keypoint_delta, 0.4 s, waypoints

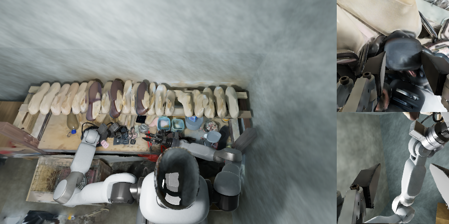R -160 1136 451, -92 -39 10, -40 91 -8, 61. L -353 1296 561, 50 73 46, 68 0 -73, 43. Camera 1340, 0 87 49, 100 0 0

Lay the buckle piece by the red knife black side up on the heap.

R500500500501496500498504499 L500500500487500514510500487
